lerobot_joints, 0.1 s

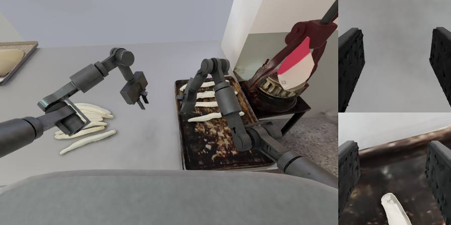R joints 151 -104 -96 -47 13 103 -62, 569 -56 145, 5 26 -96, 98 -17 0, 40. L joints -142 -93 141 -58 -50 90 66, 602 159 148, -9 -24 -97, -94 33 0, 39. Torso joints 428. Base. Camera 63 -2 808, 59 2 -81, 1 -100 -1
{"right_j1.pos": 151.2, "right_j2.pos": -104.0, "right_j3.pos": -95.8, "right_j4.pos": -47.4, "right_j5.pos": 12.6, "right_j6.pos": 102.5, "right_j7.pos": -61.6, "right_grip.pos": 43, "left_j1.pos": -141.9, "left_j2.pos": -92.5, "left_j3.pos": 140.9, "left_j4.pos": -57.7, "left_j5.pos": -50.1, "left_j6.pos": 90.3, "left_j7.pos": 65.6, "left_grip.pos": 42, "t1.pos": 427.9, "forward.pos": 0.0, "left.pos": 0.0, "turn_left.pos": 0.0}

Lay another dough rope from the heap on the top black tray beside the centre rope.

{"right_j1.pos": 151.2, "right_j2.pos": -104.0, "right_j3.pos": -95.8, "right_j4.pos": -47.3, "right_j5.pos": 12.6, "right_j6.pos": 102.5, "right_j7.pos": -61.6, "right_grip.pos": 43, "left_j1.pos": -141.9, "left_j2.pos": -92.5, "left_j3.pos": 140.9, "left_j4.pos": -57.7, "left_j5.pos": -50.1, "left_j6.pos": 90.3, "left_j7.pos": 65.6, "left_grip.pos": 42, "t1.pos": 427.9, "forward.pos": -0.7, "left.pos": 9.6, "turn_left.pos": 0.9}
